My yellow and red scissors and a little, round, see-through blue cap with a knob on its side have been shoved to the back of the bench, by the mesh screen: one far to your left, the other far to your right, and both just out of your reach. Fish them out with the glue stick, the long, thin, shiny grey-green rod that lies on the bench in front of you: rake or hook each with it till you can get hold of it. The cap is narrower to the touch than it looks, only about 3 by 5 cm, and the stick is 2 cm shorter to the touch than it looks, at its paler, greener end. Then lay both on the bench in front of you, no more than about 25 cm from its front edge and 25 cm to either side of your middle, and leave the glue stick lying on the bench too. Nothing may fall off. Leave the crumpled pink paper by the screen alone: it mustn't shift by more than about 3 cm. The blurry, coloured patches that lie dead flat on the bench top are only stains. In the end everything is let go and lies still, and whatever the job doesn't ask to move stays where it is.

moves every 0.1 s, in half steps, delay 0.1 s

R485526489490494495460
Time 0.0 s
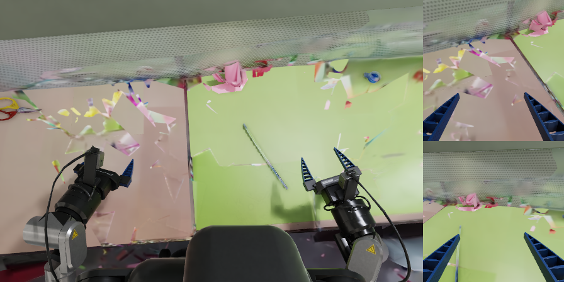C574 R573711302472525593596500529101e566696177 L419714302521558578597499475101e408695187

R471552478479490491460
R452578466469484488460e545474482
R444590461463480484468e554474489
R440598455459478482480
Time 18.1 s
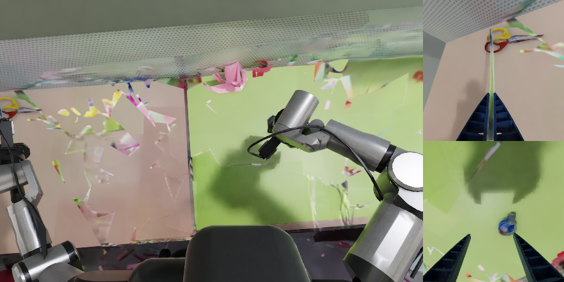C574 R553735325512598513426500568067e589644273 L315732317440561552579556526007e391686227

hold
L495504510494500496494
L491508521488500493494
L489504529485500491494
L489504527485500491494
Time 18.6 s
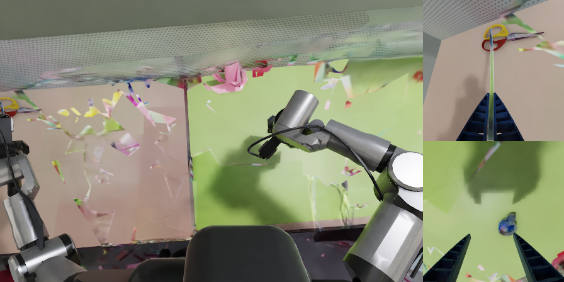C574 R553735325512598513426500568067e589644273 L313734320443567547581554522007e390682233

L501494516487506491494
L512484507488512493494
L516478497488516495495
L520478495488520495495
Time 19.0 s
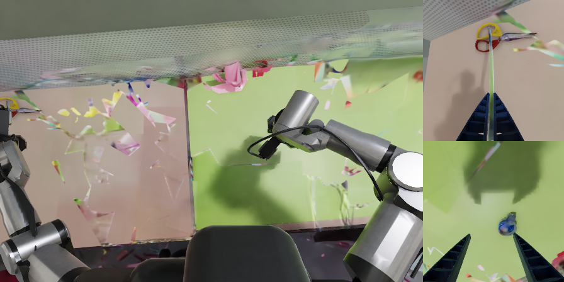C574 R553735325512598513426500568067e589644273 L315731322450575544585551511006e388676239

L524474491488524495495
L525474487486524495495
L527476483488526497495
L527482481492528498495
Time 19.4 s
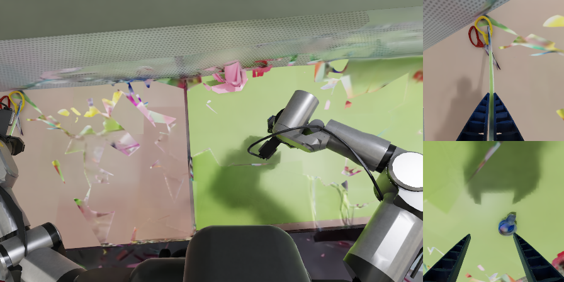C574 R553735325512598513426500568067e589644273 L321726320461581545587548490006e385673235

L528492470496526498495
L528498466498526500495
L528502464498528500495
L528504464498526500495
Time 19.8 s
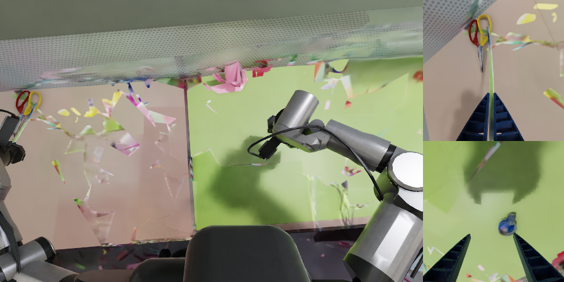C574 R553735325512598513426500568067e589644273 L327725315471582550583547471006e383674227

L528504468500526500495
L530504470500528500495
L531506472500526500495
L531504476500526500495
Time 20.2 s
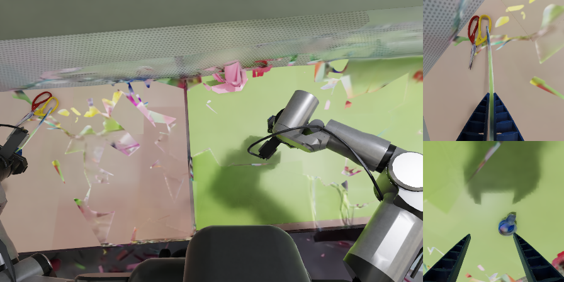C574 R553735325512598513426500568067e589644273 L334725309481582555576547455006e382674218

L531504478500526500495
L531504480500526500495
L537504482500524500495e496494470
L541504482498520500495e498494470
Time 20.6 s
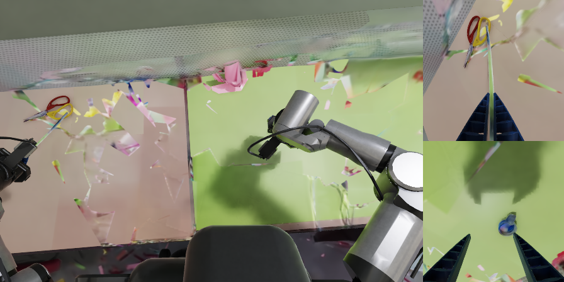C574 R553735325512598513426500568067e589644273 L341726306492581558566547442006e382675212

L553504477498514500495
L567504474500506498495
L575504470498500496495
L577504470496496494495
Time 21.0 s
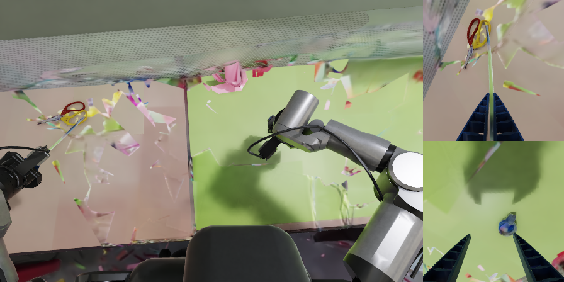C574 R553735325512598513426500568067e589644273 L354726302496582557564546438006e384676205

L565502477498496494495
L553504479498496494495e502490468
L545502480498496494495e497482472
L545504480496498494495
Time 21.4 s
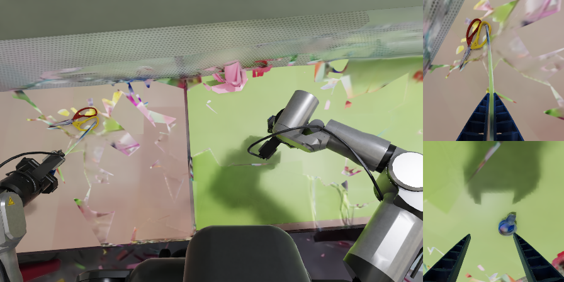C574 R553735325512598513426500568067e589644273 L365726298498583556568542440006e385677199

L527504489
L510502495
hold
hold
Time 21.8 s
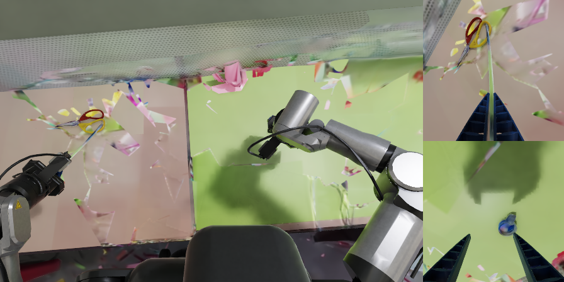C574 R553735325512598513426500568067e589644273 L369726297499584555569540440006e385676197

hold
hold
hold
hold
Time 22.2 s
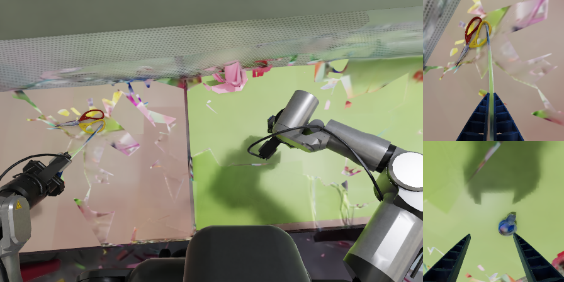C574 R553735325512598513426500568067e589644273 L369727296499584555569540440006e385676196

hold
hold
L494500492500510500495
L489500483500522500495
L481502477500528500495
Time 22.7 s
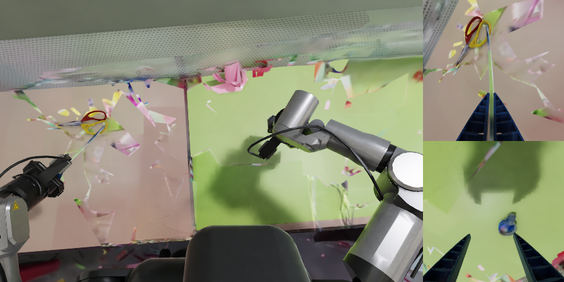C574 R553735325512598513426500568067e589644273 L368727294504584554564540434006e385674196

L479500477500530500495
L475500473500530500495e484468497
L474500471500532500495e482464501
L472500469498530500495
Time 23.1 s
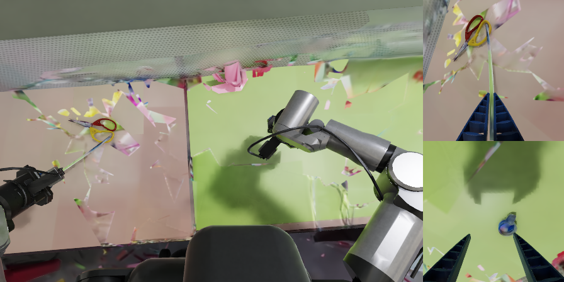C574 R553735325512598513426500568067e589644273 L365727289517583552546540421006e383671195

L474500467498528500495
L478498471500524500495
L481498473502520500495e486470503
L485498477502518500495e486464501
